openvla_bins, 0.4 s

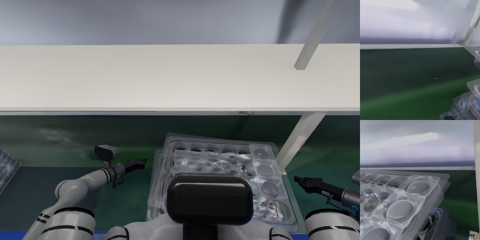R 433 218 649, -48 -9 87, 87 -16 46, 0. L -161 182 792, 50 -8 86, 86 12 -49, 0. Camera 838, -1 -69 -72

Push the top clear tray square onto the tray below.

123 126 127 124 119 132 0 136 128 114 125 147 129 0
